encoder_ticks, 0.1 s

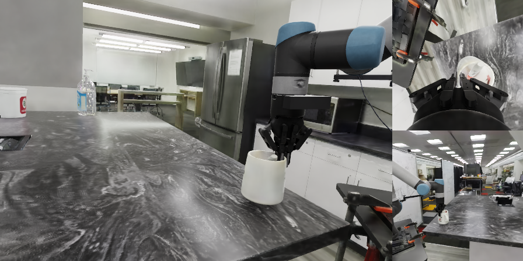R joints -206 -92 131 -127 -93 -143, 395 -59 116, -6 -2 -100, 89 45 -6, 7. Camera 464 529 283, 24 -95 -20, -96 -27 8
-300,1006,3539,601,994,419,7

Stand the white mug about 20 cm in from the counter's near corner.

-304,1009,3552,582,994,396,0
